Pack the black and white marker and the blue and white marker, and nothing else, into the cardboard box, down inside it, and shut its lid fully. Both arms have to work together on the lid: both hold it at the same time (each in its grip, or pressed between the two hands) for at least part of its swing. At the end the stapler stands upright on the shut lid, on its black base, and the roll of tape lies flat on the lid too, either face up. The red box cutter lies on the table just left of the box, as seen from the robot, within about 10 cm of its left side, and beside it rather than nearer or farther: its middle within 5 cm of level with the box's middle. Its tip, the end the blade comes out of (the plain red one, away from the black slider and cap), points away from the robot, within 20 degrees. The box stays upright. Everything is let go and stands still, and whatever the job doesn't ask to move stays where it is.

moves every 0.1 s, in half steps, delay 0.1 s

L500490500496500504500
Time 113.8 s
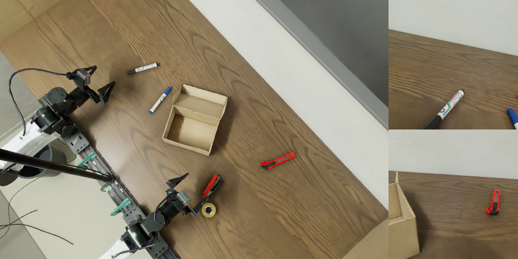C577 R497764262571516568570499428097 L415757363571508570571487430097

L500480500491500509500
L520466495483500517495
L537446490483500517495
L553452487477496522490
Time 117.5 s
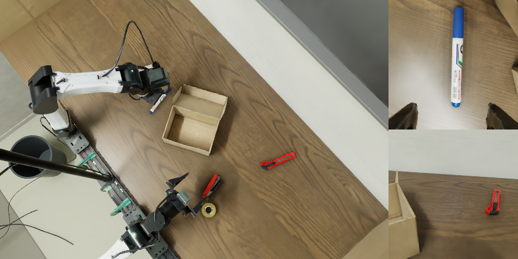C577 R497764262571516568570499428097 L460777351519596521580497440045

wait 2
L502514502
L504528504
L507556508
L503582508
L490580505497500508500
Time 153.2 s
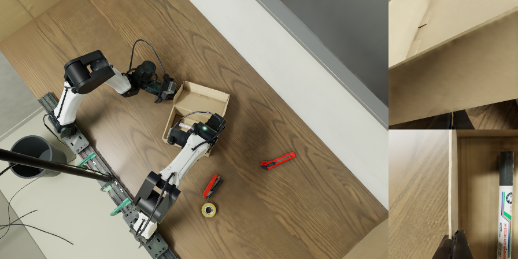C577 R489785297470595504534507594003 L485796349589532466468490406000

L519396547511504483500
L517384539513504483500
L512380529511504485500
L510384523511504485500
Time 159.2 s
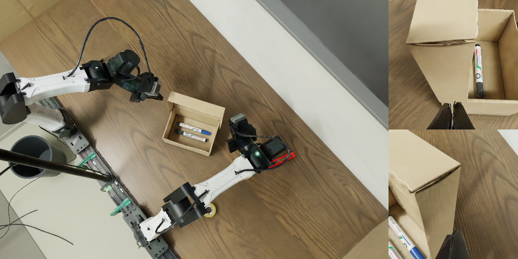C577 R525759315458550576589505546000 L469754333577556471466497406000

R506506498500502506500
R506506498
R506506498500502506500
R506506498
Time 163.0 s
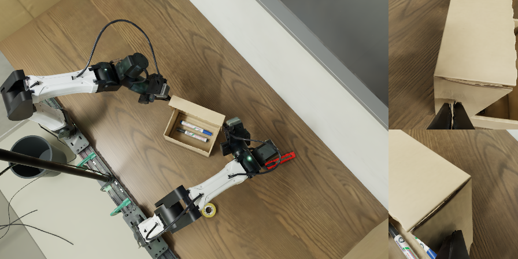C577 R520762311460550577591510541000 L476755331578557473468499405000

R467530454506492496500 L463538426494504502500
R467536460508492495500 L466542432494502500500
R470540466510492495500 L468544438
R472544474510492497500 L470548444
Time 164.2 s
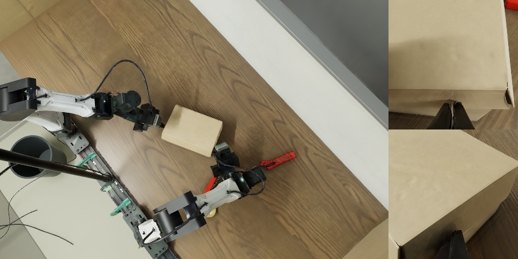C577 R514784295462553576591505542000 L469778313578556473468499405000

R485532509507494510500 L487536489
R485530509507494510500 L487534491
R483526509507496510500 L485528491
R483522509507496510500 L485524491
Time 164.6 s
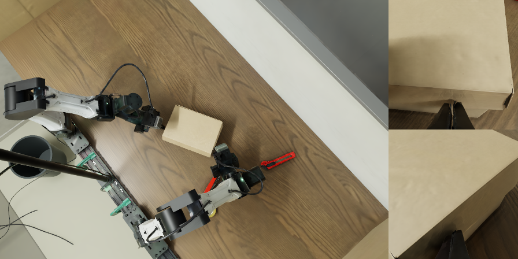C577 R514788295462553576591504542000 L469782313578556473468499405000

R483522509505496512500 L485526491
R483526509505496512500 L485528491
R483526509505496512500 L485526491
R483520509505496512500 L485520491
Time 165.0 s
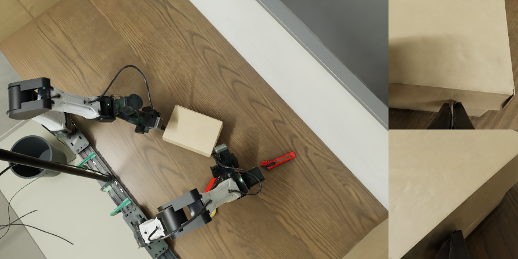C577 R514790295463553576591503542000 L469784313578556473468499405000

R481514509505496512500 L485516491
R480514507505496512500 L485516491496504504500
R480516507503496514500 L483516491496504504500
R480514507503496514500 L483516491496504504500
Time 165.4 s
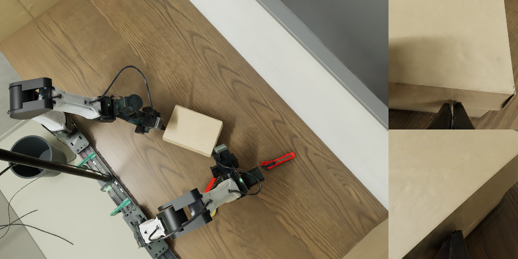C577 R514790296463553576591503542000 L469784313579555472467499405000

R482514507503496512500 L483516491496504504500
R480514507503496512500 L483516491496504504500
R480514507503496512500 L483516491496504504500
R500510500503496512505 L482512499496504504505
R518508493503496514500 L480508507496504504500
R532498492505494510500 L473502510
R548486493508496499500 L464496508
R559468482503504492514 L457478513
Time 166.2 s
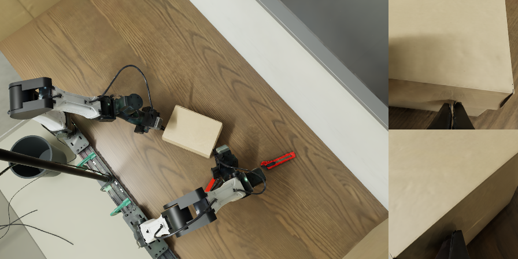C577 R513790294455550574588514545000 L467785313577557470466496406000

R566454470499514488507 L451462517
R551466459487526491505 L453464515
R533472456479534489500 L459472513
R513482451472540496510 L466490506
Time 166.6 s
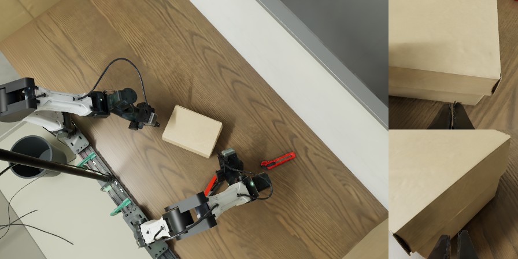C577 R518785290461552576591512539008 L463778315578556470466496406000

R505498446466544506507 L474500504
R506508441463546510510 L478506503
R508510439462548508508 L478508505
R510508439462548504511 L478508505
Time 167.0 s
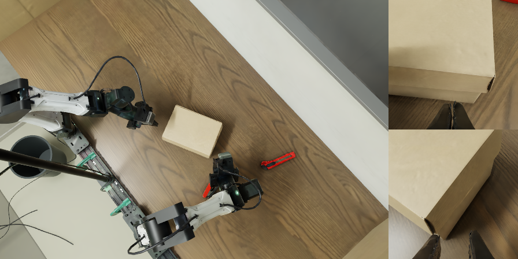C577 R514783284475563574597516520021 L462777315578555469465497406000

R510508439462550504507 L478508505
R512508439462550504510 L482506503
R512508437464550502507 L488506501
R512508439464550502510 L494504500
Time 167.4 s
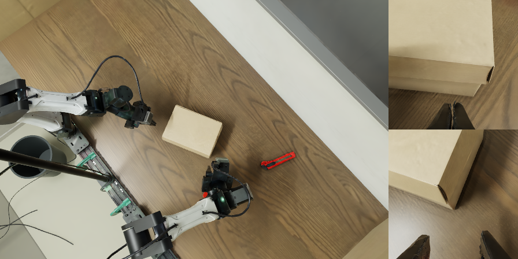C577 R511782276487574566598520496035 L460777315577556470465497406000

R512508439464550500507 L496502500
R512508439464550500510
R508508437462550500508
R502508440462546502511
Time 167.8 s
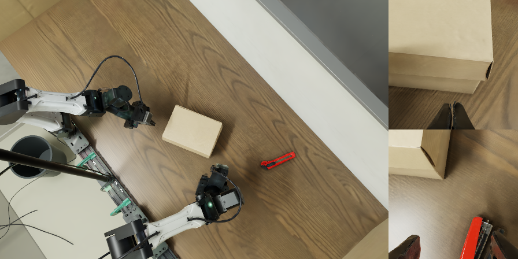C577 R509782267500584554594518471048 L460778315577556469465497406000

R505506446466544500507
R509506453472536500500
R509504459476532500507
R510504463478526499507
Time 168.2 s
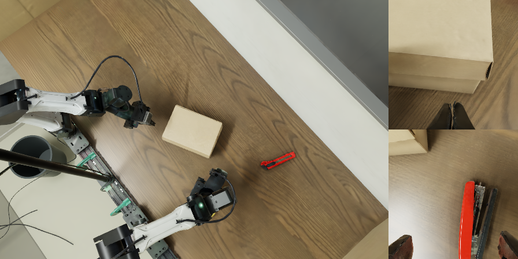C577 R506782261507591541587515453058 L459778315577556469465497406000

R508502467480524497500
R510500469482522497500
R510500475484518497500
R510500475486518497500
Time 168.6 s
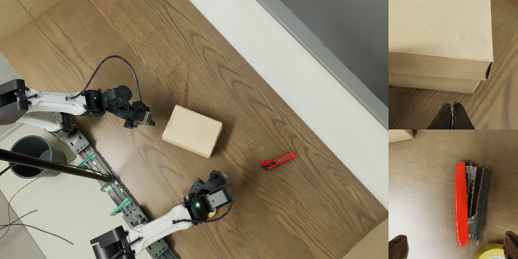C577 R505782258510594533582511443063 L459778315577556469465497406000

R508500473484518497500
R509498477486514497500
R511498483490510497500
R513498487492508495500
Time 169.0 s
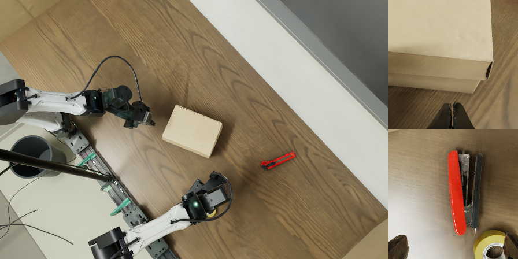C577 R504782256511595528578509438063 L459778315577556469465497406000

R513498489494506494500
R513498491494504496500
R513498491494504496500
R514496493496502496500
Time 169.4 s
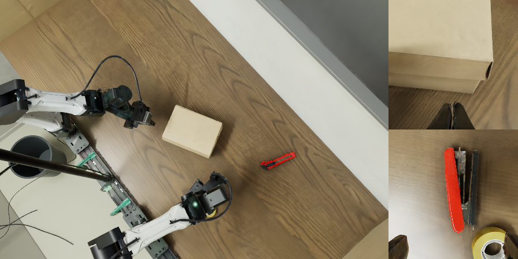C577 R504782255512596526577507437063 L459778315577556469465497406000

R512496495
R510496499
R508496499
R508496501
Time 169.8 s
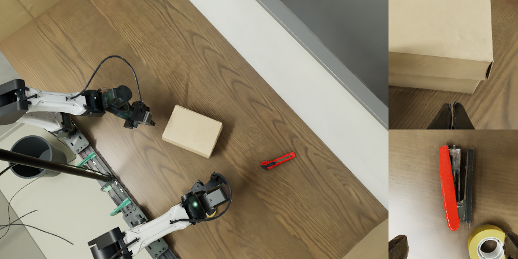C577 R505783254513596524577506436063 L459778315577556469465497406000

R508494501
R506494504
R506494504
R502496502
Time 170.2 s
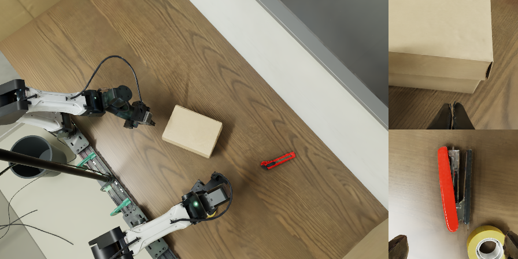C577 R505782254513596524577506436063 L459778315577556469465497406000

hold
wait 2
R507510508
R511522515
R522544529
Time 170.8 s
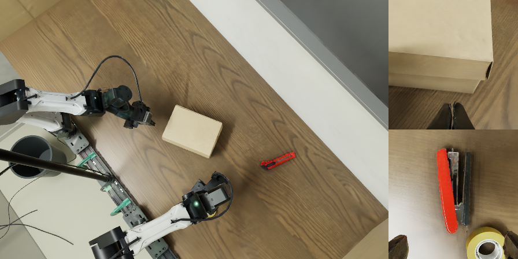C577 R507783255514596525577505436063 L459778315577556469465497406000

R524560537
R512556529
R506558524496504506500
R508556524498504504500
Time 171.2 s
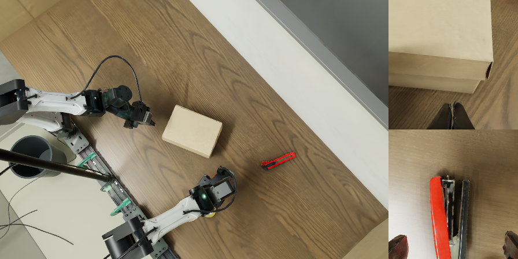C577 R512790260515596526578505437063 L459778315577556469465497406000

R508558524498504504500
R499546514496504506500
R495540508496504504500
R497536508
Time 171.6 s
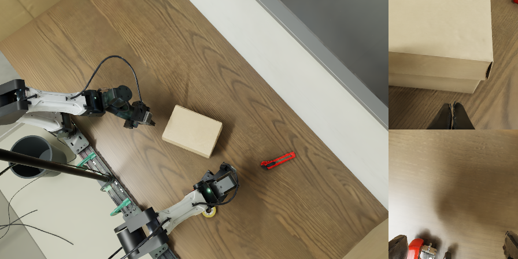C577 R515797264514596525577505437063 L459778315577556469465497406000

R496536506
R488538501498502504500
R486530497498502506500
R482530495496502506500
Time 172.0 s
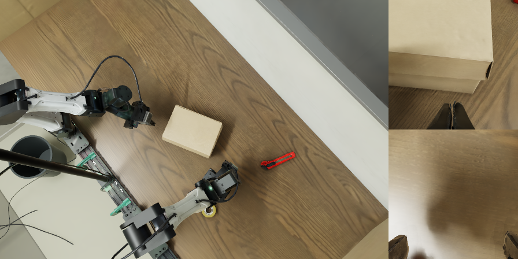C577 R517800266516595526577504437063 L459778315577556469465497406000

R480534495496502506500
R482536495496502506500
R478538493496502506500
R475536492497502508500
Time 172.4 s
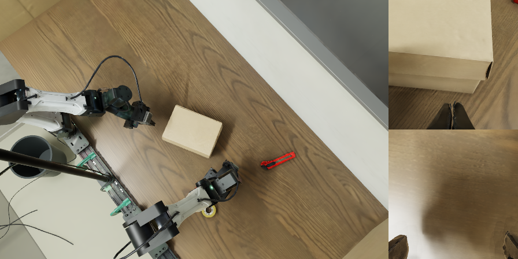C577 R518802267516595526577504437063 L459778315577556469465497406000

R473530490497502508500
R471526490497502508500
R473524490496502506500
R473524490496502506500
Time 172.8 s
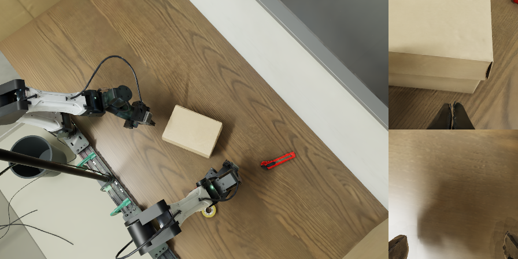C577 R518803267516595526577504437063 L459778315577556469465497406000

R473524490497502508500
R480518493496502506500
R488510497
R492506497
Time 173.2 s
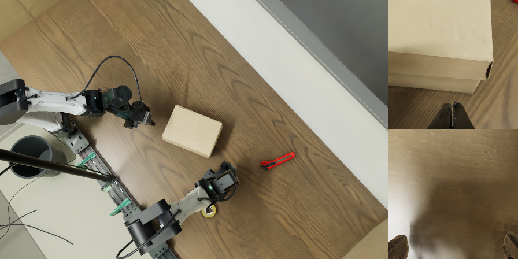C577 R516805266514596525577506436063 L459778315577556469465497406000

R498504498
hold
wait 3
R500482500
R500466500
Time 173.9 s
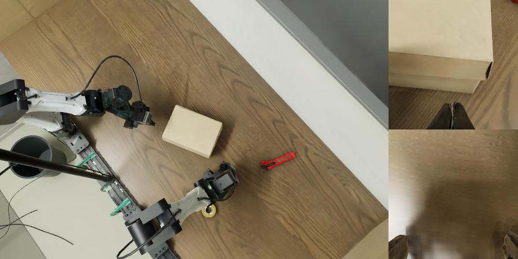C577 R515806266513596524576506436063 L459778315577556469465497406000

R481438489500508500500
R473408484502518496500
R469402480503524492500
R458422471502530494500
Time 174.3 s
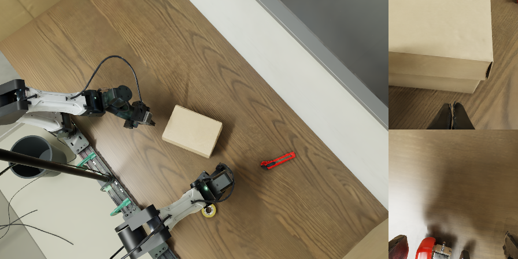C577 R508796263511597522573507432063 L459778315577556469465497406000

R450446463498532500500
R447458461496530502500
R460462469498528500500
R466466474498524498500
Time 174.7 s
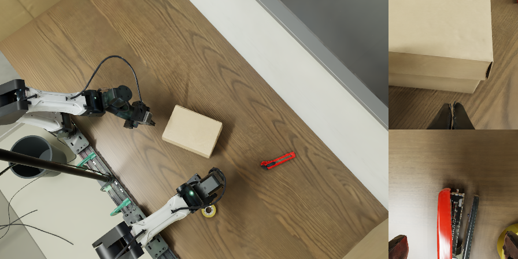C577 R498789258512598518563506422063 L459778315577556469465497406000

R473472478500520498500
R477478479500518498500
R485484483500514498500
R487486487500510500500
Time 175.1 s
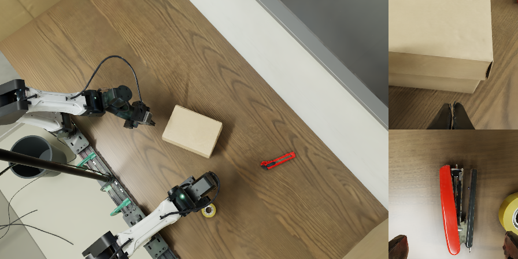C577 R494785255514598516556506417063 L459778315577556469465497406000

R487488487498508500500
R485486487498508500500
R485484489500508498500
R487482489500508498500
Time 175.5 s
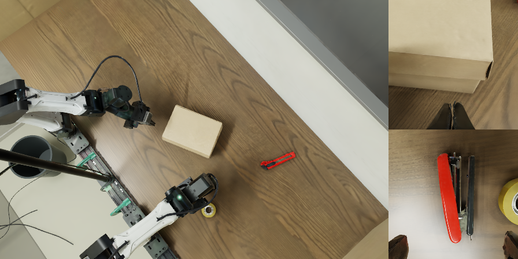C577 R492785254513598514553506415063 L459778315577556469465497406000

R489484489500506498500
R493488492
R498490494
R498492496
